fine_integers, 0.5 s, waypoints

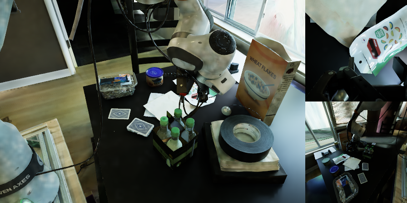R 645 79 104, 28 45 -85, 47 71 53, 66. Camera 158 -402 621, 37 66 -65, 86 -52 -3
64512,7909,10382,8300,27675,7974,6572

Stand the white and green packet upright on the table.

65846,8265,8559,8223,27444,8097,6632
